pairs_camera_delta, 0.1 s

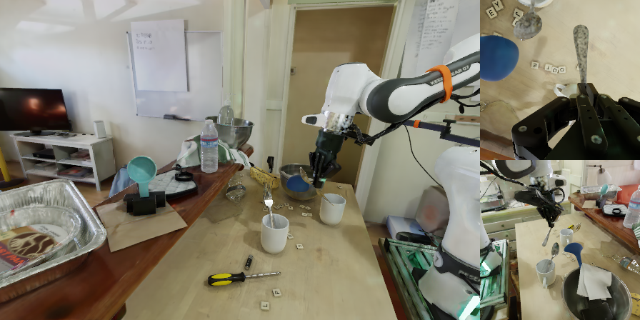R 239 72 714, -16 94 31, 26 34 -90, 8. Camera 516, 3 -94 -34

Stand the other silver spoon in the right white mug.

position x=+26 y=-21 z=+22 rotation rx=-2.1 ry=-2.1 rz=+6.9 grip=-8
